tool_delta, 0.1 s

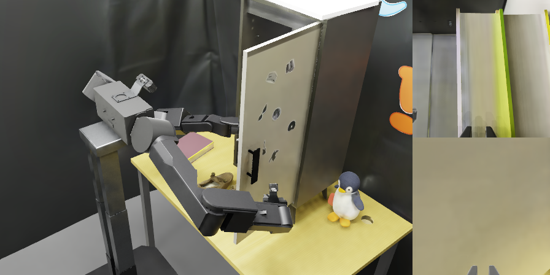R 216 1033 1129, -10 20 97, 99 0 11, 7. L 244 996 1514, 100 6 -4, -6 100 1, 8. Camera 1394, 0 56 83, 100 0 0

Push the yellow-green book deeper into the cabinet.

R500500500500500500499 L486500514500498500501
